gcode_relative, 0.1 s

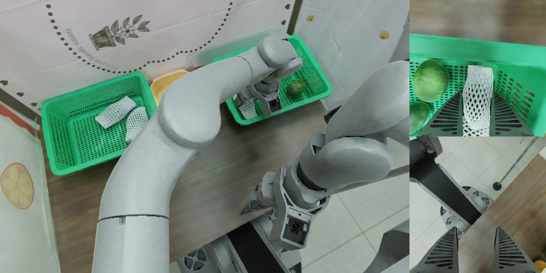R 103 -22 226, -13 21 -97, 73 68 5, 83. L 458 -211 32, 22 0 -98, 1 100 0, 61. Camera 134 108 827, 32 -16 -93, -44 -90 0

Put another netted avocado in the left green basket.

T1 G91 G1 X0.0 Y0.0 Z0.0 A0.0 B0.0 C0.0 S84.6
T2 G91 G1 X-0.2 Y-0.4 Z0.2 A0.0 B0.0 C0.0 S54.3
